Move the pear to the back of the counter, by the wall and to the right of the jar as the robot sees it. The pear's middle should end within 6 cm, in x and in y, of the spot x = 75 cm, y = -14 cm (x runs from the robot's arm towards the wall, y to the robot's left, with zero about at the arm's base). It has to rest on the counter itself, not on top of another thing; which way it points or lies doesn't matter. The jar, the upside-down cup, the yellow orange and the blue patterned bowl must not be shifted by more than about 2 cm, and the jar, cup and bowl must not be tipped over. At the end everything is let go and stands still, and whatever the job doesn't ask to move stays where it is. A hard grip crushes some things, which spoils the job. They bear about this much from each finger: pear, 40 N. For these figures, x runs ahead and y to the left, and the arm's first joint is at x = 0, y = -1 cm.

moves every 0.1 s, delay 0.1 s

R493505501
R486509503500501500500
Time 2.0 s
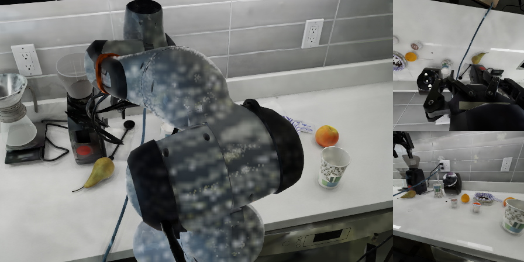C540 R457671462486597519406493467088e504589337

R468521507501508499500
R453532511502515499500
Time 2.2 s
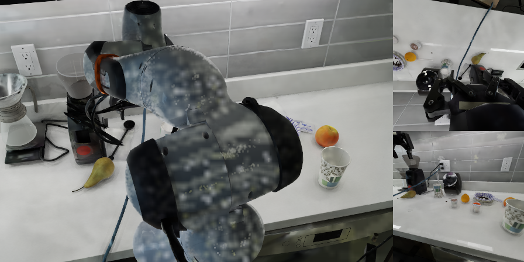C540 R456672462487597519406493468088e503589338

R442544513502522498500
R440552514502526497500
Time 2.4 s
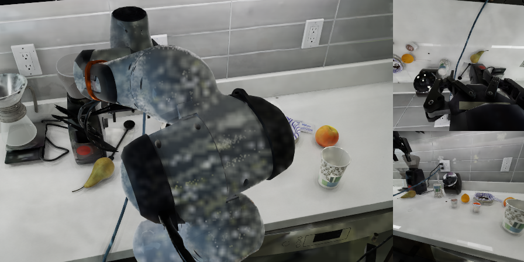C540 R449677463489597521403494475088e500587341

R444558517502528496500
R447561519502528497500
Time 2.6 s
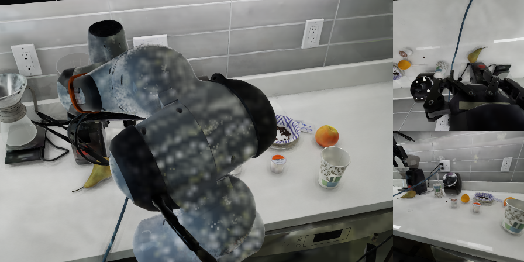C540 R439685464494597523401496488088e496586347

R452562520502528498500
R455564520502528499500
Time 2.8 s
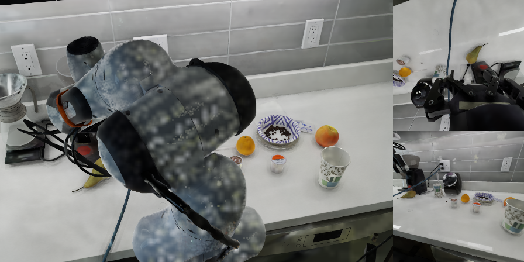C540 R432694465500597526400500502088e491585355

R463559518501522500500
R468553516500517502500
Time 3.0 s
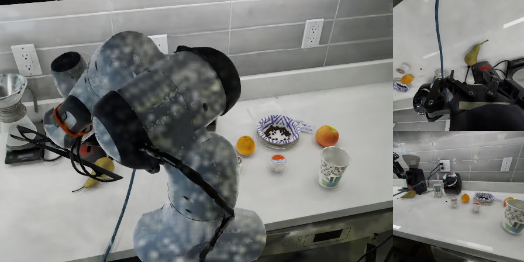C540 R427703466506596527401502515088e488585366

R476540514500511503500
R482529512500506503500
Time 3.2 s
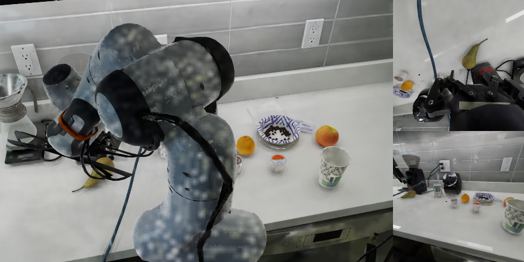C540 R424711467509596527403502522088e487586377

R487515509500504503500
R491505507500502502500
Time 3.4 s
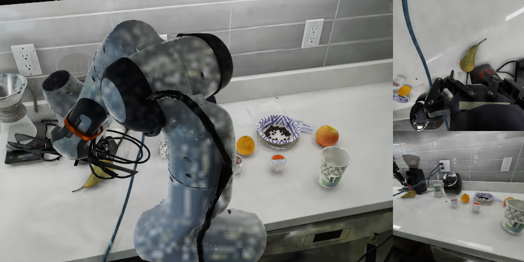C540 R422716468508596526403502525088e487587384

R495499506
R497497506
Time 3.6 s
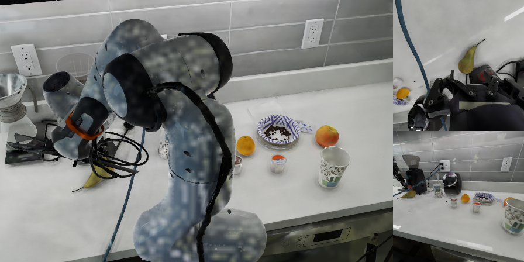C540 R420718469507597525403501526088e487588386

R498497505
R499497504
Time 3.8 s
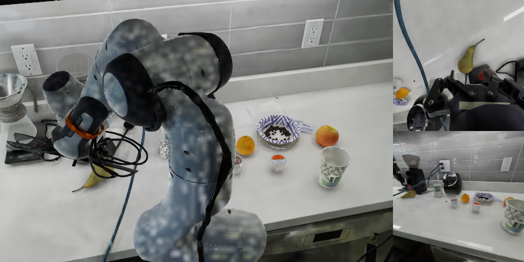C540 R420718469507597525403501526088e487588386

R499498503
R499499502
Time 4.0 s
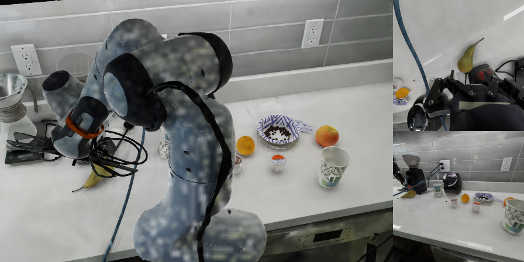C540 R420717469507596526403500526088e487588386

hold
hold
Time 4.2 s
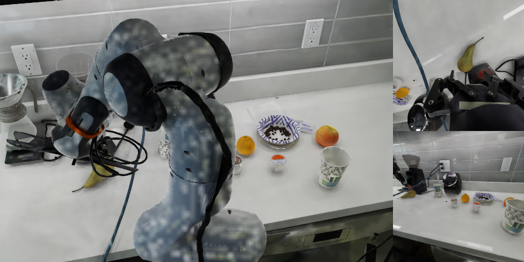C540 R420717470507596526404500526088e487588387

hold
hold
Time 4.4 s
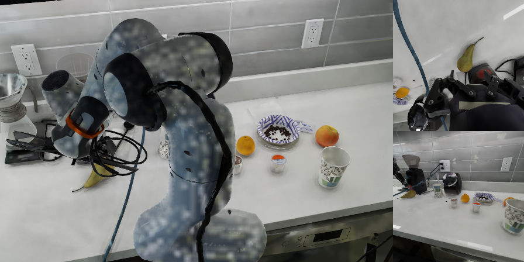C540 R420717470507596526404500526088e487588387

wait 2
R501507501501500500500
R502514503502499499500
R503530505503498499500
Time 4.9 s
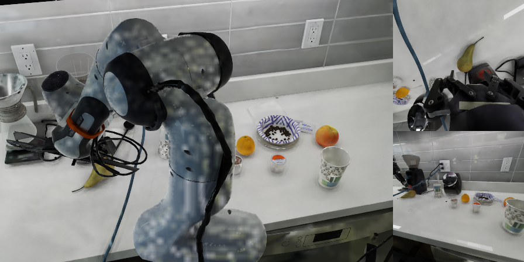C540 R420717470508596527403500526088e487588387

R503543507503497500500
R502547507
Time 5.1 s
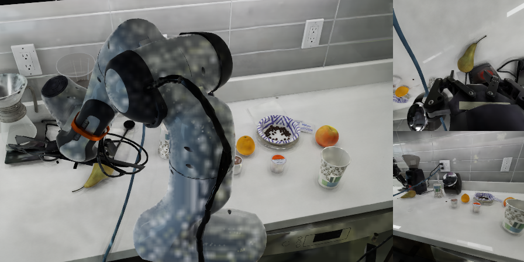C540 R421721471509595530403501525088e487589391

R500547505
R497537504
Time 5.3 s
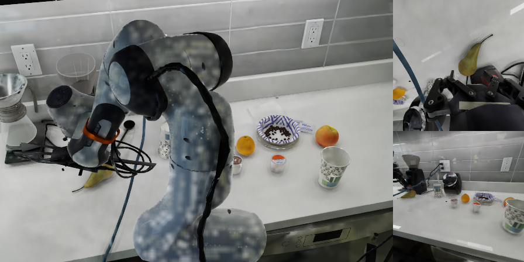C540 R422728472509595531403501524088e487592396

R496527505
R495518504
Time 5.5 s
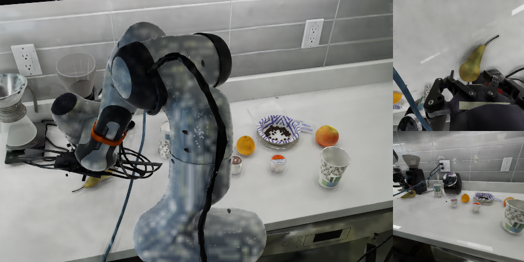C540 R423733473508595530403501524088e487594402

R496512503
R496507502
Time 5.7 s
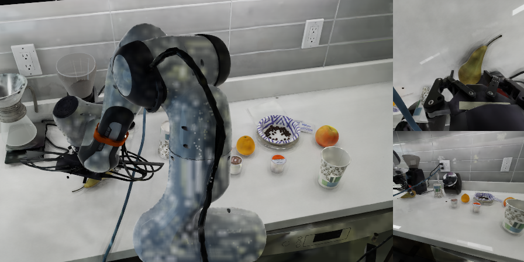C540 R422736474508595530403501524088e487596404

R497504501
R497502500501499501460
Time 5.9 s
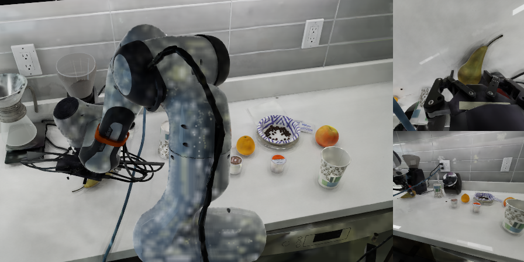C540 R422737474508595530403501524088e486596406

R498501500501499501460
R499500499500499500460
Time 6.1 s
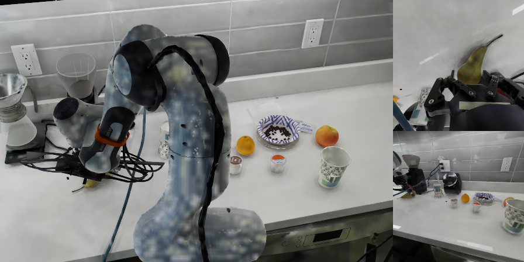C540 R422737474508595530403500524081e486597406

R499501499500500500465
R499500499500500500474
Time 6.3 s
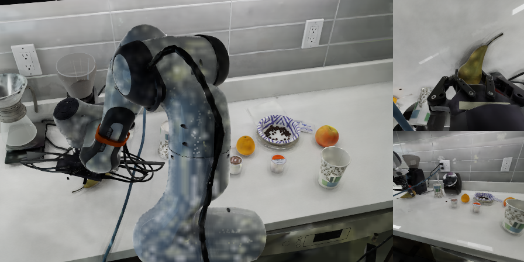C540 R422737474508595530403500524066e486597406

R499500498500500500475
R500500498500500501475
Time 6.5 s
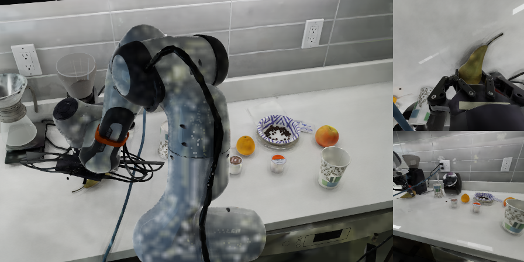C540 R421737474508595530403501523066e486597406

R500500498499500501475
R500500498
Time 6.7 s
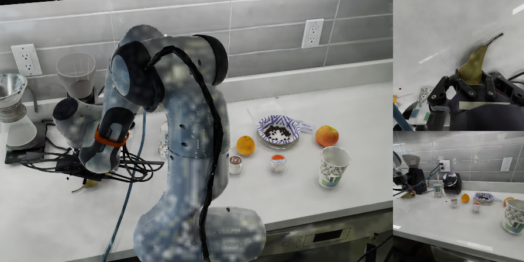C540 R421737475508595530403500523066e486597406

R500501497
R500500497
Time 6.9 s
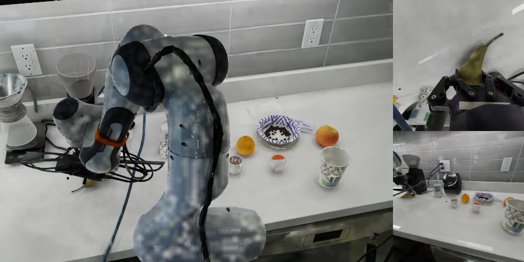C540 R421737475507595530403500523066e486597406

R501500497
R501500497
R501500497
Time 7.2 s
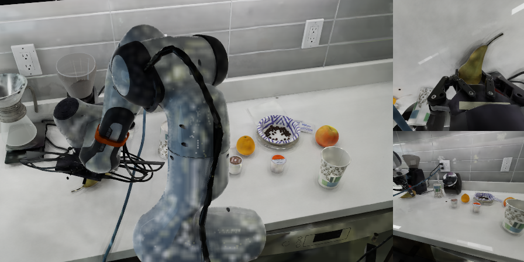C540 R421737475507595530403500524066e486597406

R501500497
R501500497
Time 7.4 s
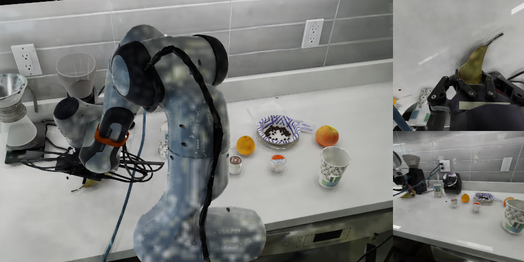C540 R421737475507595530403499524066e486597406

R501500497
R501500498
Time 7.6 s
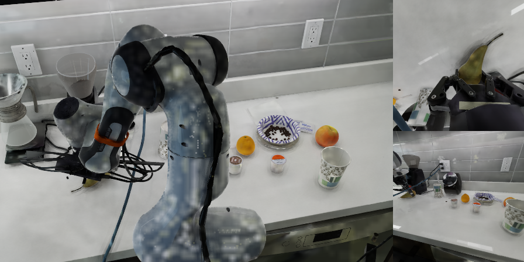C540 R421737474507595530403500524066e486597406

R501500498
R502500498
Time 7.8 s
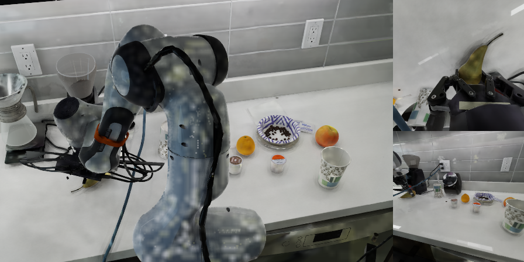C540 R421737474507595530403499523066e486597406

R502500498
R502500499
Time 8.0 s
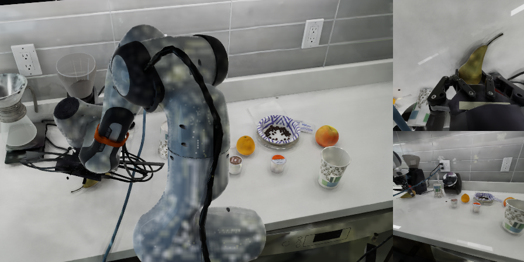C540 R421737474507595530403499523066e486597406

hold
hold
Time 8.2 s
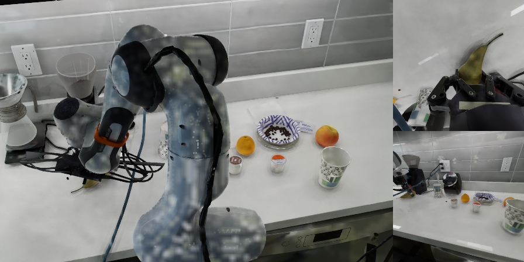C540 R421738474507595530403500523066e486596405

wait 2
R501490499
R501479498
R502455496
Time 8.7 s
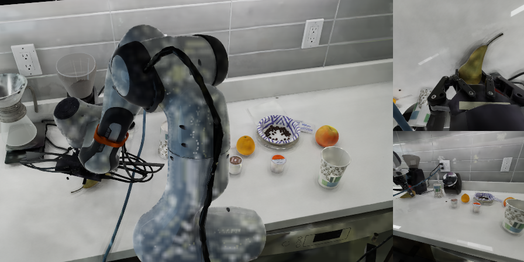C540 R421737473507596528403500524066e486596405

R502432497
R514414500504500498490
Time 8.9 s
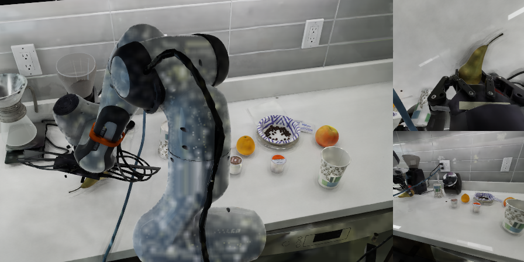C540 R420734471505596526403499524066e486594401

R527406501506499497490
R549414504506498496490
